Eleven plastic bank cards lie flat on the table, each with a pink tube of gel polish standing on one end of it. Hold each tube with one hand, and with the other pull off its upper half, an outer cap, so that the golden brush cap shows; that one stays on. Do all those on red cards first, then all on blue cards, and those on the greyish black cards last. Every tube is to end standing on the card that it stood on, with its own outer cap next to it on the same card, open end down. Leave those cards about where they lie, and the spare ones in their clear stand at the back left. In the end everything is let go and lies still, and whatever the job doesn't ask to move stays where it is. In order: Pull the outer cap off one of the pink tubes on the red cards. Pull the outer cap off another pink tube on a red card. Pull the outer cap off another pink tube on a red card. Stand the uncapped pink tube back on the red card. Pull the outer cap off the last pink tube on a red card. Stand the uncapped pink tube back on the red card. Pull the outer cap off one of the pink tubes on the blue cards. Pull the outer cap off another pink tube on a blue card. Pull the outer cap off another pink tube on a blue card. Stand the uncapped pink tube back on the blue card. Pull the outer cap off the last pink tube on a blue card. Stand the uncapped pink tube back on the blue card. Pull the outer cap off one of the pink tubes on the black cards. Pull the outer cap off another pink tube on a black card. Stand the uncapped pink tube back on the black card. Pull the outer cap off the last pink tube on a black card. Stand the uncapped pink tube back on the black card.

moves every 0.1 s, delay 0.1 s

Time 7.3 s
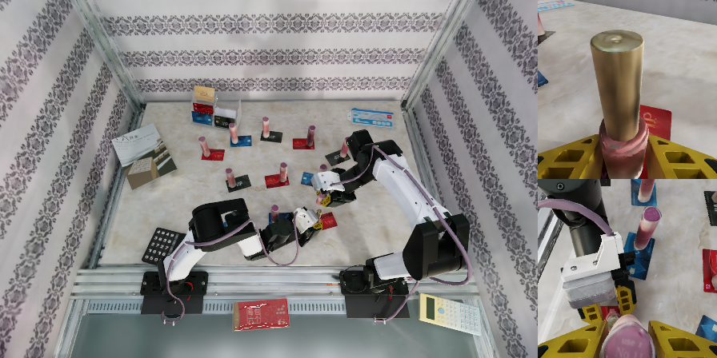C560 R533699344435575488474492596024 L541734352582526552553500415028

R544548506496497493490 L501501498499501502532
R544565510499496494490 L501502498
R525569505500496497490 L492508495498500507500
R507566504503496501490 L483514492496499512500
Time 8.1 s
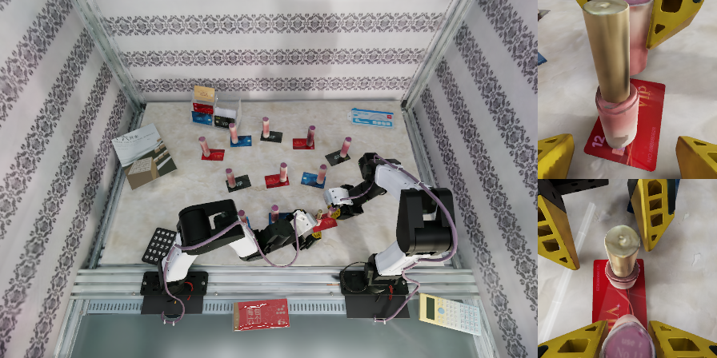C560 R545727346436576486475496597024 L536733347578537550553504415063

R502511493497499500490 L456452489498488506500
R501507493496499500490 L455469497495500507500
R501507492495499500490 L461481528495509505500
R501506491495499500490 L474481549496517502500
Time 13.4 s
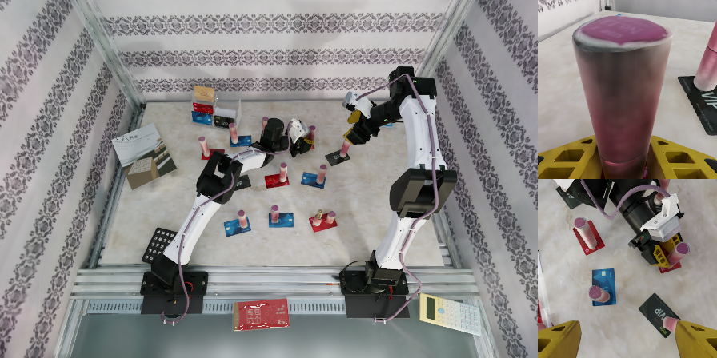C560 R551679394437575521532500595058 L542734434589527536537501407024

R495510512501503498500 L505426456500526501490
R501506511502503497500 L509411438503537498490
R503505510502503497500 L510412433504540496490
R503505509502503497500 L509419433504539494490
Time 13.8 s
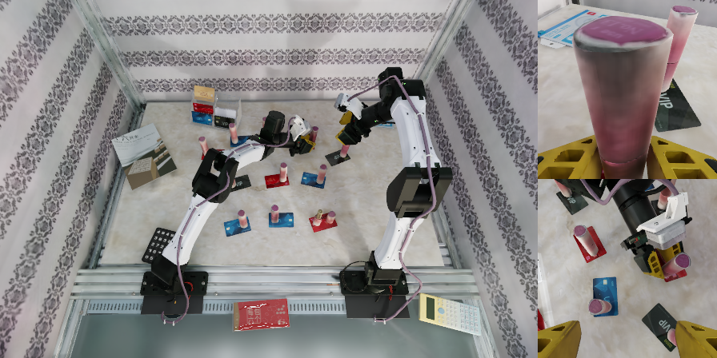C560 R547681395436574520532501595058 L544726423593533517520494402024

R503505509502503497500 L508434441504533494490
R503505509502503497500 L507447446503528495490
R502504507502502497500 L507454461504519496490
R501502505 L506455475506511496490
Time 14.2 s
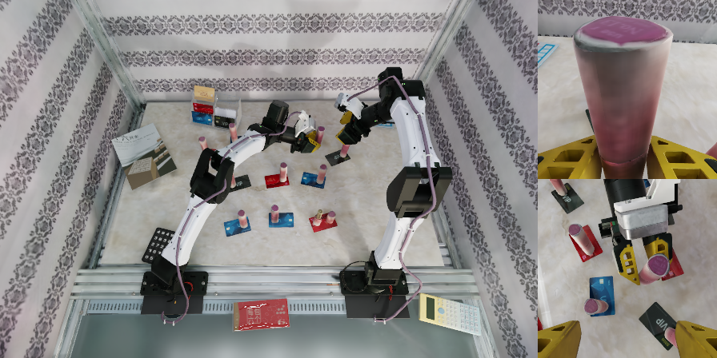C560 R548682396437575522533500594058 L547713410595531493494495400024

R500501503 L503459483506507495490
L501463486505506495490
L500463487505506495490
L500463487505506495490
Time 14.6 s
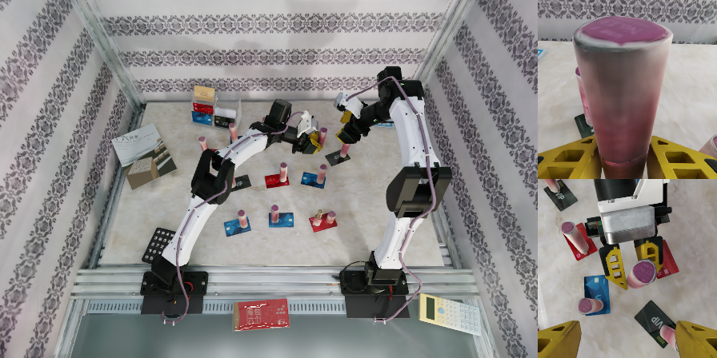C560 R548682397439576523534498594058 L549712408595531490491495401024

L500462487506506495490
L501462488506506495490
L501462489506505494490
L501466491505504495490
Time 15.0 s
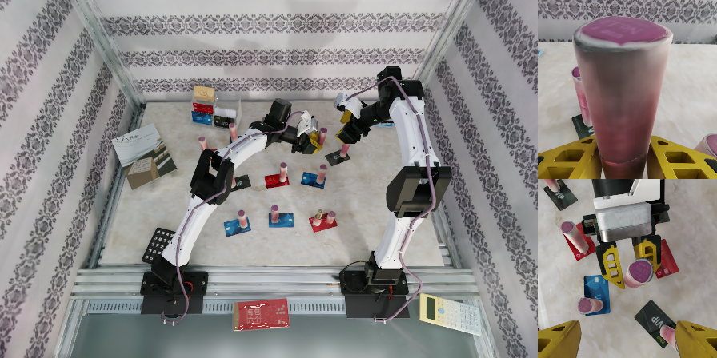C560 R548682397439576523534499594058 L548710407594531489489496401024

L501477493504503496490
L501493496
L501507500
L500513503
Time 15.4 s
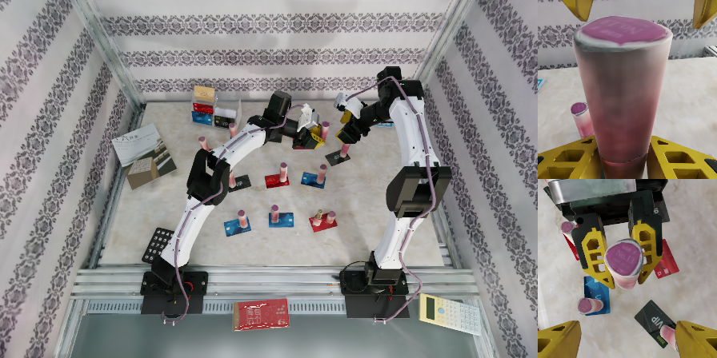C560 R548683397439576523534499594058 L549699404596526486486502401024

L500513503
L500513503
L500513503
L500512503
L500513502
L500513502498499502490
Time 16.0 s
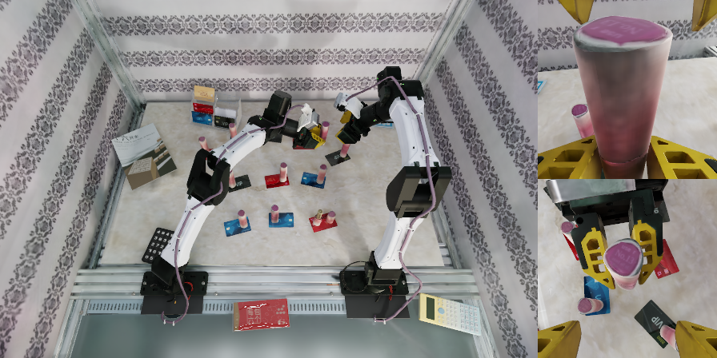C560 R548683397439576523534499594058 L549698404596526487485502401024

L500513502497499502490
L500512502497499502490
L500512502498499502490
L500510501
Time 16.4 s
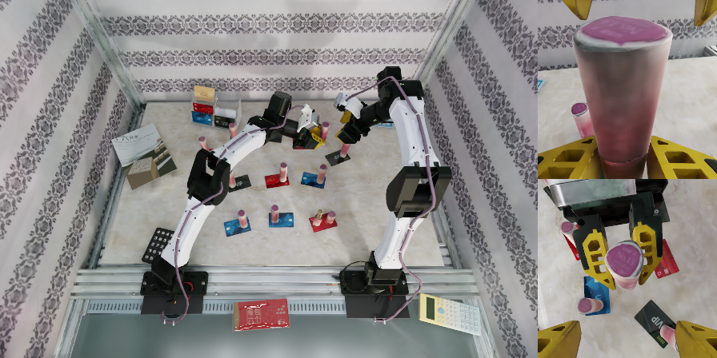C560 R548683397439576523534499594058 L549700404596526486485502401024

L500505501
hold
hold
hold
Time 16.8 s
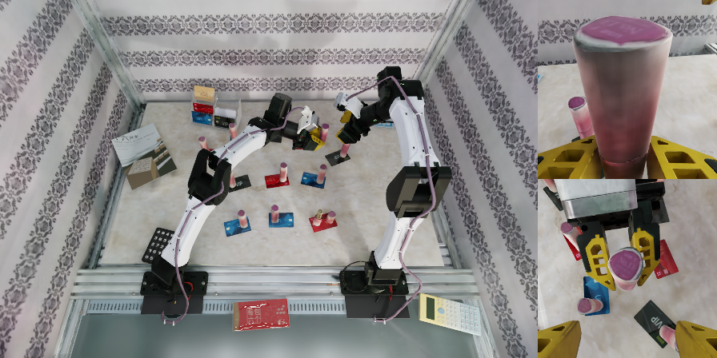C560 R548682397439576523534498594058 L549702404595527486485501401024

hold
R494505502
R487511504499500500500
R476519508
R470527512
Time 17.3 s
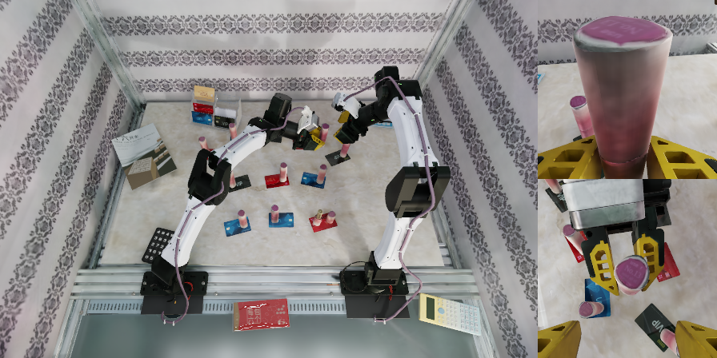C560 R545682397438576523532498595058 L549702405595527487486501401024

R476525513499503500500
R485518513500504500500
R496509512501505499500
R501506510501504499500
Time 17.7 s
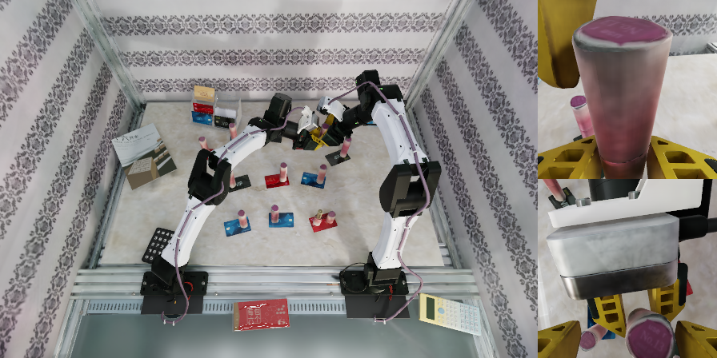C560 R537687399437575520531500595058 L549702405595527487486501401024

R503507507501503499500
R502507506501503499500
R502506505501503499500
R503506504
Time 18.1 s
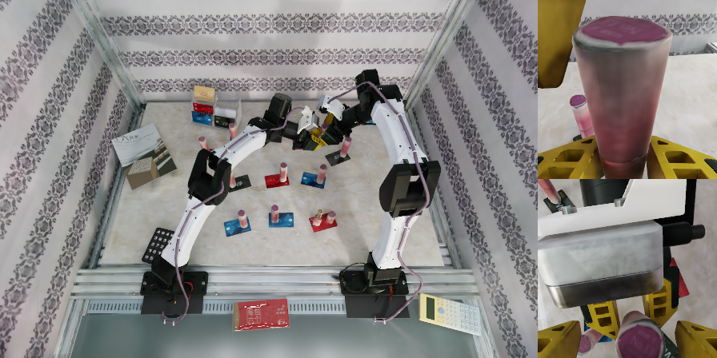C560 R537688400437575522532500595058 L549702405595527487486500401024

R503505502500502499460
R502502502500501499460
R501500501501501499462
R500500499500500500477
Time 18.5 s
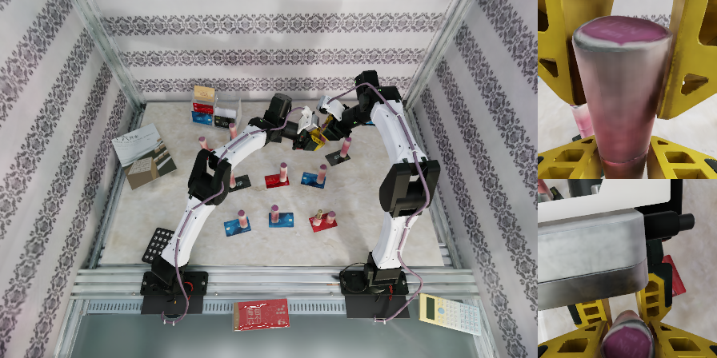C560 R537689401439575523534499594024 L549702404595528487486500401024

R500500499500500500478
R500499498500500500478 L500498500
R499491498502499501490 L499511501498500501490
R498484498504499502490 L499525501495499504490
R496471499508498504490 L498534501493499506490
R493458498511497506490 L497543500491498507490
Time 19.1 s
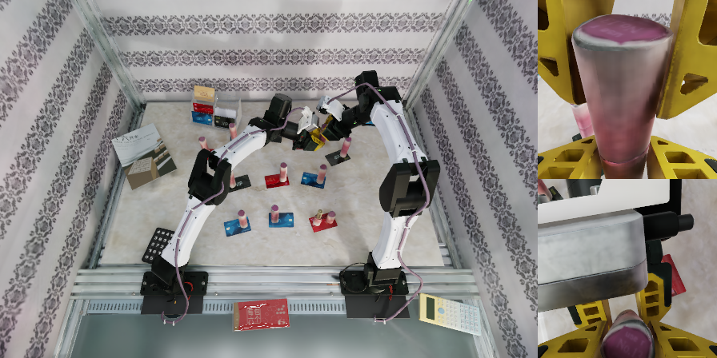C560 R537690401439576524535499594024 L549703405595528487486500401024

R492453497512497507490 L496542499491498508490
R491447495512496508490 L495541498490498508490
R490448494510496508490 L495536498491498508490
R491454493506497507490 L495526497493499505490
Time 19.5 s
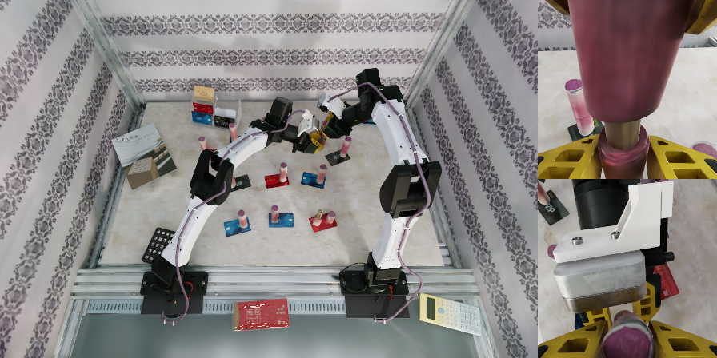C560 R537686402438574527535495594024 L549709405594530486487496401024

R492461491502497506490 L496517497495499504490
R494466489499497505490 L497513497497499503490
R504471486499497504490 L493507506500500499490
R514480484498497504490 L489501514503501495490
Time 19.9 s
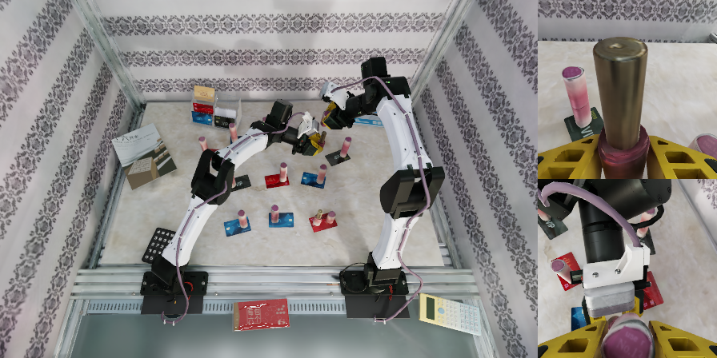C560 R536674403437570532534489593024 L549712405594532486488494401024

R518506499495498503490 L479496534508492492490
R519520515496499503490 L471490552513482490490
R515542533496500500490 L462486566513469490490
R510560543496500498490 L459476574513458490490
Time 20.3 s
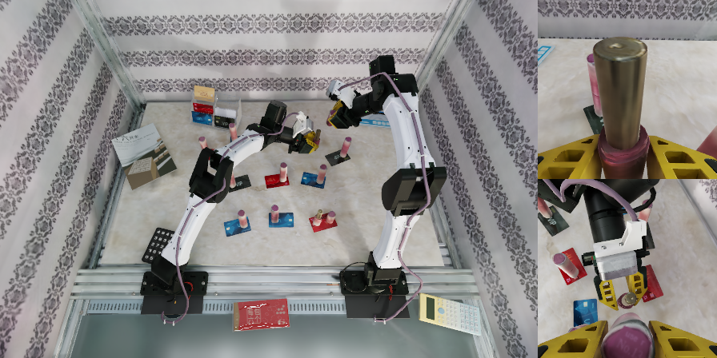C560 R541677403437572529536493593024 L544717413595530496497497400024

R502558542498498497490 L469467563512461490490
R497551536501497497490 L480457551513466489490
R497532525502497498490 L491470531512479491490
R499518517503497499490 L497492515510490493490
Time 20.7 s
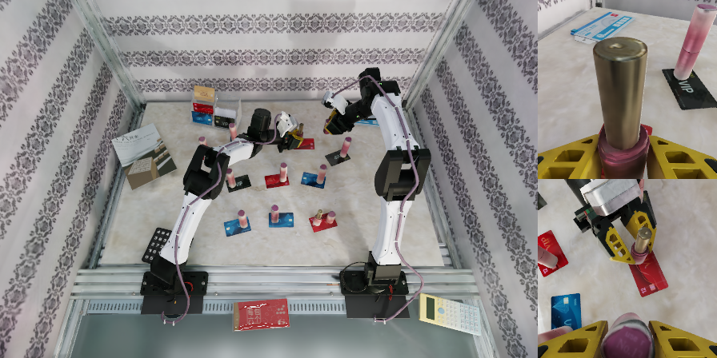C560 R542698413438576522536503593024 L531727432590531529532497405024

R499506511504497499490 L499502506506496496490
R499500509505497499490 L500513501502499499490
R499497508505497499490 L499516499
R499497507504497500490 L499515499
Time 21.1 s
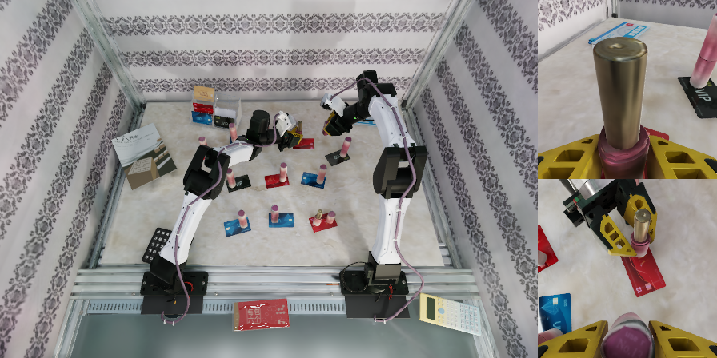C560 R543702415439576522536503593024 L531727434590527535536500407024

R498497506504497500490 L499508499
R498497506504497500490 L500503500
R498499504503498500490 L500503500
R499500503 L500502500
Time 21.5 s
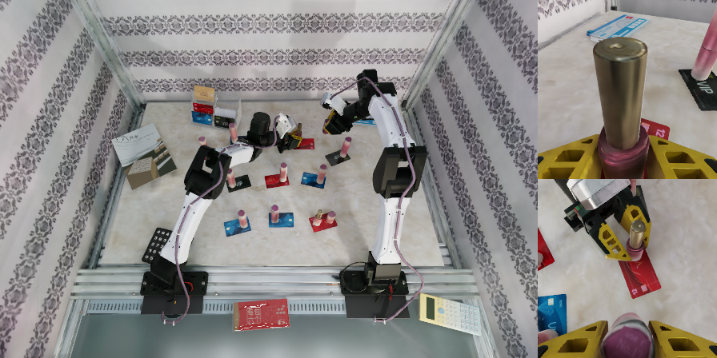C560 R543701416439576523535500594024 L530729434590528534536500407024

L500508500
L500514500
L500513500
L500509500
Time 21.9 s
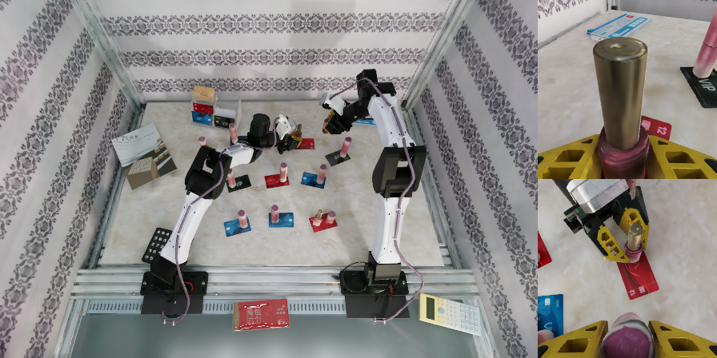C560 R542701417439576523534499594024 L530731434590528535536500407024

L500503500
L501497501
L501497501
L501498501
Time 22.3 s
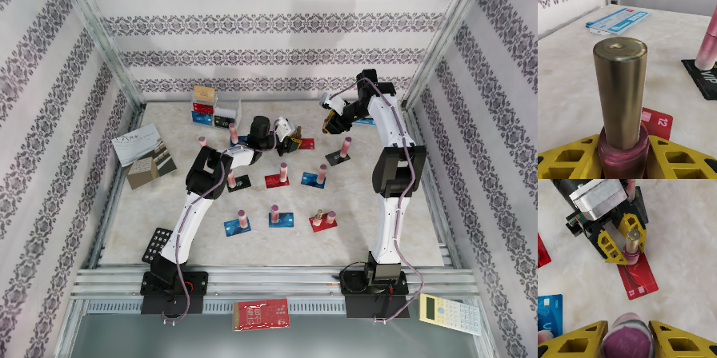C560 R542701417439576523534499594024 L530733434589528535536500407024

hold
hold
hold
hold
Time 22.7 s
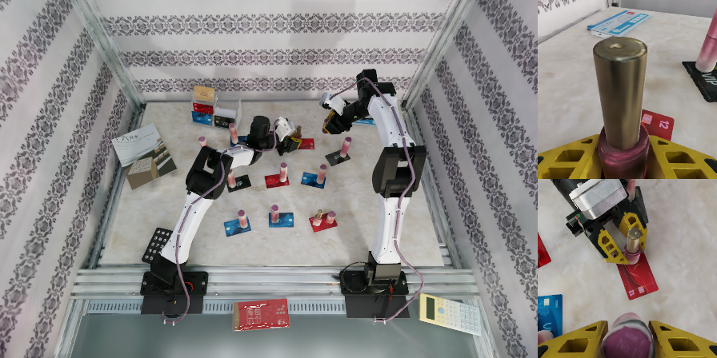C560 R542701417439576523534499594024 L530733434589527535537501407024

hold
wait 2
L500500500500499500540
L500500500500499500540
L500500500500500500532
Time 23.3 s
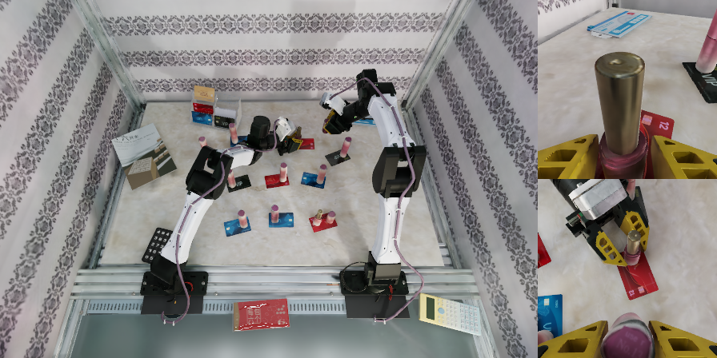C560 R542701417439576523534499594024 L530732434589527536537501407046

hold
L499502499
L499502499
L499502499
R495505503
R491510506
R485520513 L496491497498500500500
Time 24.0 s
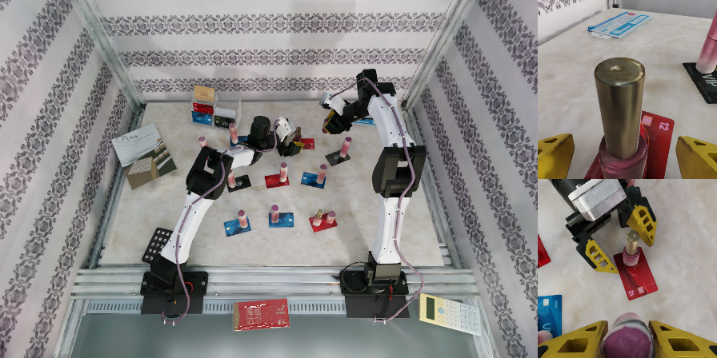C560 R542701417439576524534498594024 L530732434589527536537501407063

R482530518500501500490 L493481495498501501500
R477541526500502500490 L487461494498499500500
R475546532502503500490 L482434496501497499500
R480555525500503499490 L469406489507489497500
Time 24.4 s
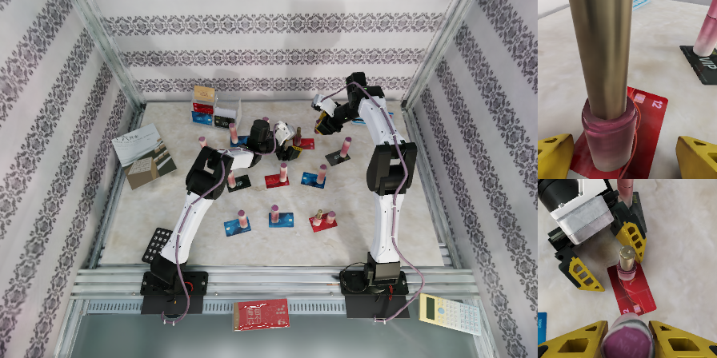C560 R535709422438575523532498595024 L528737431588532534537496407063

R486561517499502498490 L455388485512481494500
R496555508498503498490 L438401475512482496500
R503553502497503497490 L429419473512487497500
R505541498496503497490 L420446473508494498500
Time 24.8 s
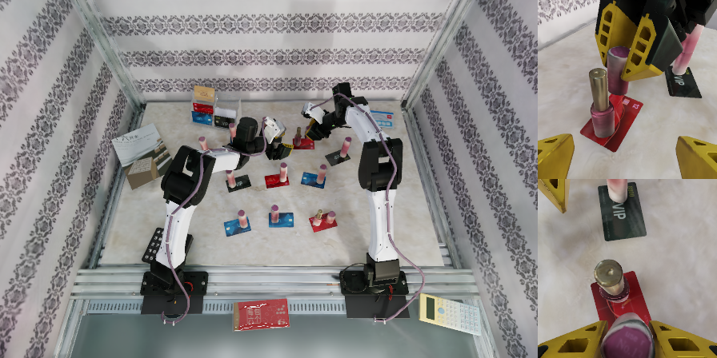C560 R529724426437574523532498595024 L515717421584532544548497412063

R506531496496502497490 L415465471503500500500
R508519499498503497490 L414472471504502500500
R510511502499503498490 L417472468505503500500
R510511501499503498490 L420474466506504499496
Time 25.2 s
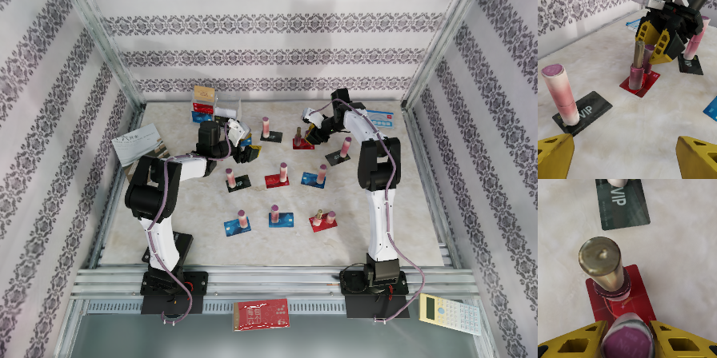C560 R529729426437574522532498595024 L484712415578533552557496418063

R509511500498502498490 L423477466507504498500
R507511499498502497490 L422489470507504498500
R507511498497502497490 L423500471506504498500
R507517498497502497490 L425507482507503498500
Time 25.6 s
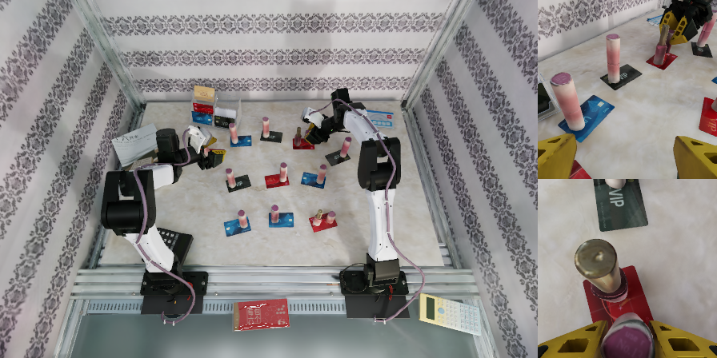C560 R529728427437574523532498595024 L453710409575531558562498422060

R507523498498502497490 L427510491509503498500
R507523498498502498490 L442522500507503498500
R507522498497502497490 L455529508504502499500
R507517499497502497490 L487523519504501500500
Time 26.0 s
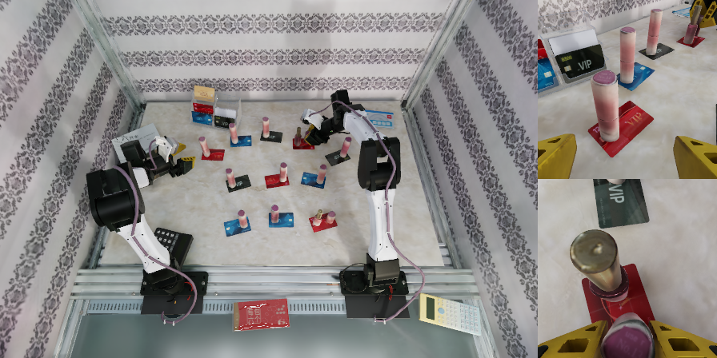C560 R529730426437574523532498595024 L427718409571528565568499426060

R507514499498502498490 L511515529506501501500
R507512499498502498490 L519506524505502501500
R506512499498502498490 L515501518503502500500
R506511499498502498490 L503493512503500500500
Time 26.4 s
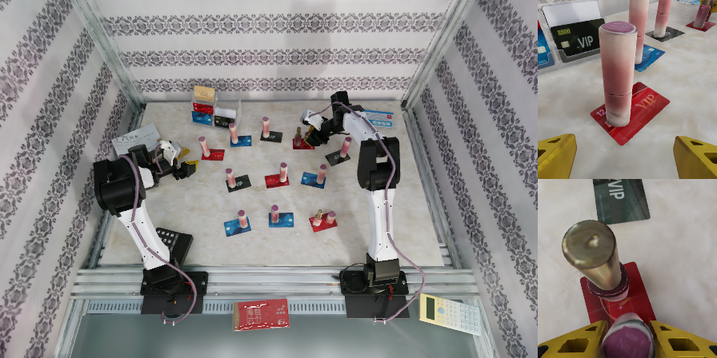C560 R529731427437574523532498595024 L430729413572529563566498425060

R506510498498502498490 L497490510503499501500
R505508499 L496490508503499501500
R503504499 L495491507
R502503499 L495491507
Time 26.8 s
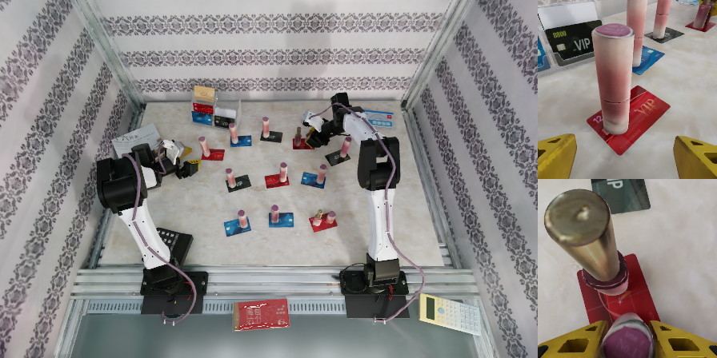C560 R530733426438575523533498594024 L431729414572528563566499425060

R502503499 L496491506
R502503499 L497492505
R502503499 L498495503
R502503499 L499497501
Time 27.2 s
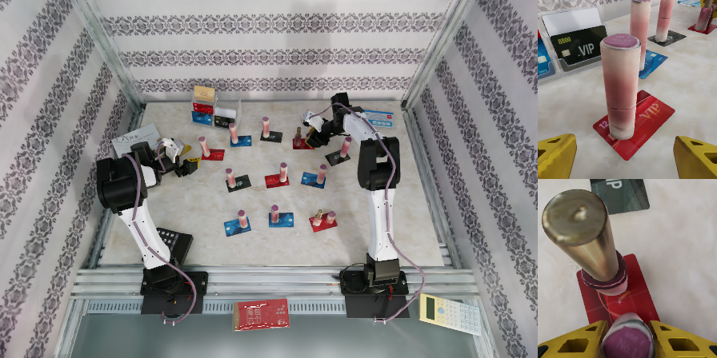C560 R530733426438575523533499594024 L430727416572527564566500425060

R502503499 L499498500
R502503499
R502503499
R502503499
R502503499
R502503499499500499536 L504502508501499500500
R502503499499500499536 L508504516502497500500
R501502499499500499528 L517512525502497500500
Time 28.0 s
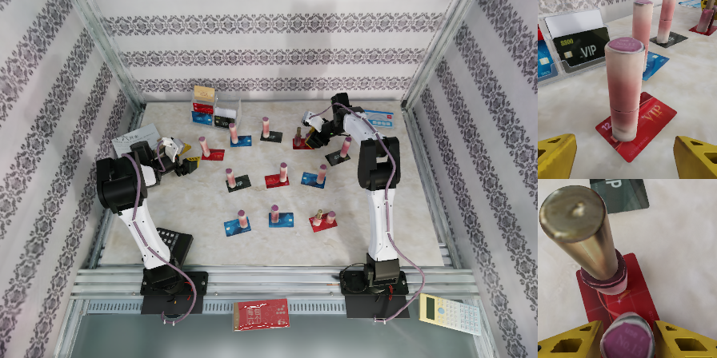C560 R531734426438575523534499594043 L430727417571527564567500426060

R498498500 L526521529
R501482495 L528523520500501500500
R505470491500497502500 L523520511499502500500
R512452485500496503500 L511510505
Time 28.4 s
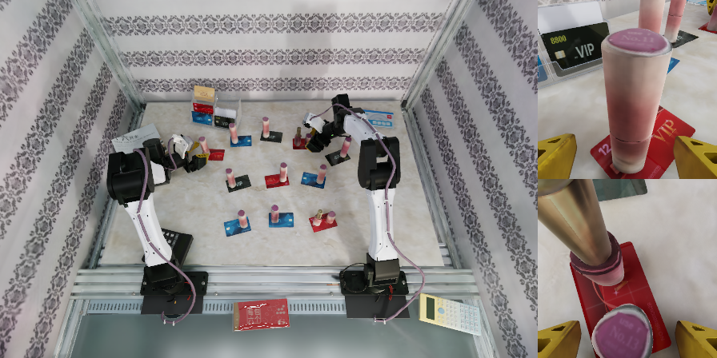C560 R532736426440576523535499594058 L437732423572528564567499425060

R518432482501495504500 L505505504
R498416469503490507500 L502505503
R474405458505485511500 L502505503
R450404448507479514500 L502505503
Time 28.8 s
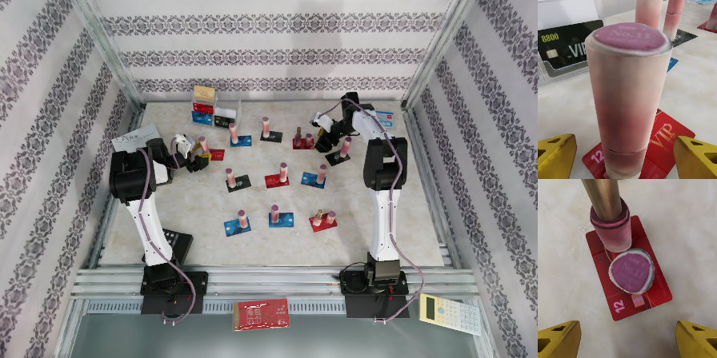C560 R539729422440578519534504594058 L438733423572528563566499425060

R436413438506476516500 L502505502
R430428433503474517500 L502503501501500500460
R431436431501475517500 L502501500501500500460
R435437433500476517500 L502500500501500500460
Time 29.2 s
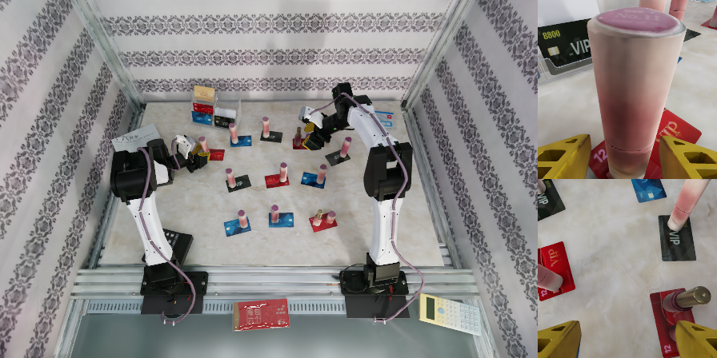C560 R522709408429570510515501599058 L438734424572527564567500426033

R436435433500477517500 L501500499500500500476
R435430434501477518500 L501501499500500500476
R434426435502478519500 L501501498500500500476
R433431437502479519500 L501491497498501500490
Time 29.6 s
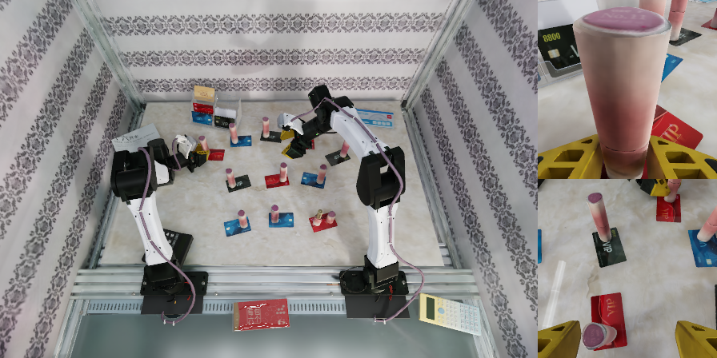C560 R502699391422562493494503600058 L438734424571527565567501426024

R432435440501480518500 L501481494496501499490
R431445446501482517500 L507469480495504498490
R430454453501484516500 L513455466495508497490
R440479465501490511500 L522448441498513498490
